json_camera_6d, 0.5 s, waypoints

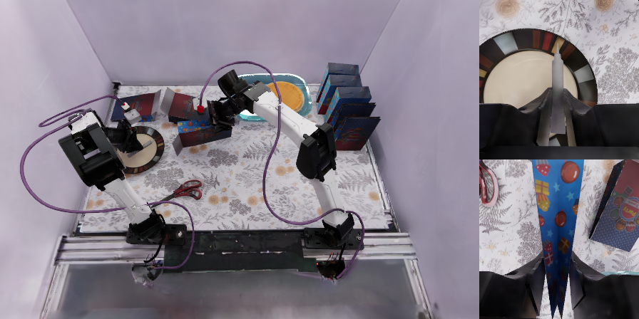R -89 -119 950, -71 34 62, -18 -93 31, 27. L -381 -55 1013, 60 -2 80, 64 60 -47, 16. Camera 942, 1 -49 -87
{"right": {"position": [-0.089, -0.119, 0.950], "rotation": [-0.683, -0.105, -0.723, -0.181, -0.934, 0.307], "gripper": 0.027}, "left": {"position": [-0.381, -0.055, 1.013], "rotation": [0.472, -0.799, -0.374, 0.645, 0.602, -0.472], "gripper": 0.016}}

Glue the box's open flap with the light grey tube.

{"right": {"position": [-0.109, -0.118, 0.948], "rotation": [-0.713, -0.186, -0.676, -0.044, -0.951, 0.307], "gripper": 0.000}, "left": {"position": [-0.421, -0.058, 1.053], "rotation": [0.446, -0.803, -0.395, 0.778, 0.566, -0.273], "gripper": 0.000}}
